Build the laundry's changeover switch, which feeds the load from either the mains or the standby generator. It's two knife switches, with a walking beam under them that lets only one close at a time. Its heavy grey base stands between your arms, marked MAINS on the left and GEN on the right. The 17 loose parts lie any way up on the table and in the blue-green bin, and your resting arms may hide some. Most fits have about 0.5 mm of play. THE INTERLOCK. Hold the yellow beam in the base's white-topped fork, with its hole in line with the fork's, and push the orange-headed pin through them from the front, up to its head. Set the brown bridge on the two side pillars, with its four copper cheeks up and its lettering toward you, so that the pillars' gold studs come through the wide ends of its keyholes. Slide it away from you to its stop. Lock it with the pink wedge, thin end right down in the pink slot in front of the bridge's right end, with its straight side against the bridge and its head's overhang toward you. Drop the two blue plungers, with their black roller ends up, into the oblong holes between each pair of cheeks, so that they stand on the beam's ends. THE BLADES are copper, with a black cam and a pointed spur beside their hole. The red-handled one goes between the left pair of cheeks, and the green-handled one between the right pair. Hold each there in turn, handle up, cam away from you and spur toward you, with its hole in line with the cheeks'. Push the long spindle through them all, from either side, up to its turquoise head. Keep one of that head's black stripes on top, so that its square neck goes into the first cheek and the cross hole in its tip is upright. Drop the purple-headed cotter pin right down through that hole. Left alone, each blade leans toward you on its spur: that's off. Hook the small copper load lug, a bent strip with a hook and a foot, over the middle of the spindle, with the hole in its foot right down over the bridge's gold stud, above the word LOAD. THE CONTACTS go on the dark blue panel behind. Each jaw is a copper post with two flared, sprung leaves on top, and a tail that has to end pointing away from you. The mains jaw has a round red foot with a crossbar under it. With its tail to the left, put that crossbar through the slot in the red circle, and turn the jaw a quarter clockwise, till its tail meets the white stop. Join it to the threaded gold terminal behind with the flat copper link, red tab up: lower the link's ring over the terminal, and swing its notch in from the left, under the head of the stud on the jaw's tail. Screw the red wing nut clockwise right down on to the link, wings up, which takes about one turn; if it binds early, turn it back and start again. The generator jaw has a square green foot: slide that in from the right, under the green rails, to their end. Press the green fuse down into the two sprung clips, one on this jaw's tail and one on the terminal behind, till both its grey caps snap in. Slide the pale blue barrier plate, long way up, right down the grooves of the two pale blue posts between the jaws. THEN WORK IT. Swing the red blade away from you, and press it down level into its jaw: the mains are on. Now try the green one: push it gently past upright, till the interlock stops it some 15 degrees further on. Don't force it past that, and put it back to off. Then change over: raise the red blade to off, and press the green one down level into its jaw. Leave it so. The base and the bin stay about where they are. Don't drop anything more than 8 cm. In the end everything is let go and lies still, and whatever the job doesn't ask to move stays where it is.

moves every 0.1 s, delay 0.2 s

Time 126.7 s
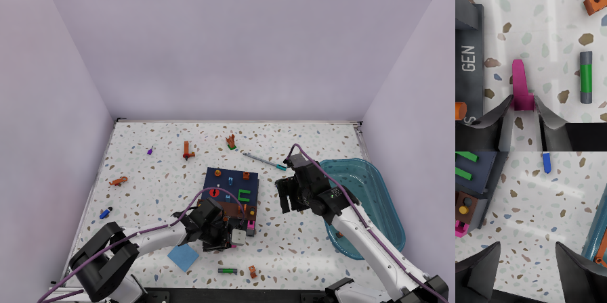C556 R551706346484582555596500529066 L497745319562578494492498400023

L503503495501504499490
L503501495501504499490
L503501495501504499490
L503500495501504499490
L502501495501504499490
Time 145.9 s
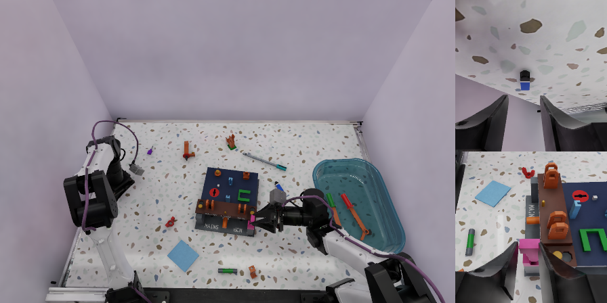C556 R518714333402517514515502599023 L390740358485596478582500442039

R498495502
R499496502
R499497501
hold
hold
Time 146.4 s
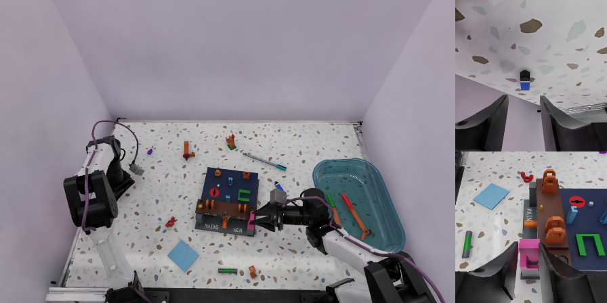C556 R518712334402515514514499599023 L390740358485596478582500442039

hold
R500501500499500500490
R500503500498499499490
R500506499
R500507499
R500506500
R501504500
R501502499
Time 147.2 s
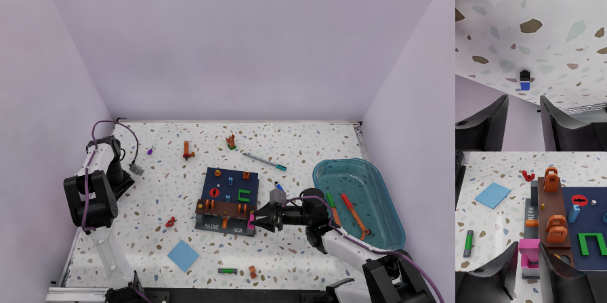C556 R518714333402516513513501599023 L390740358485596478582500442039

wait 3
R502501499
R502502499
R502503499
R501503499
R500504499
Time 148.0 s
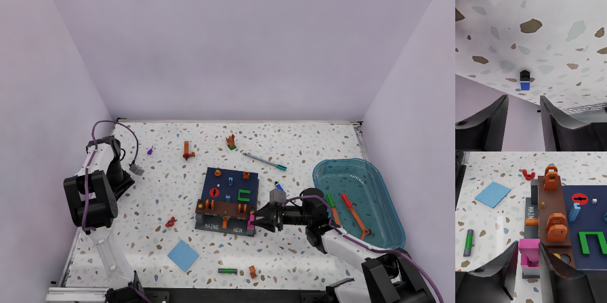C556 R518714334402516513513502599023 L390740358485596478582500442039

R500504499
R500504499
R500505499
R500506500
R500506500
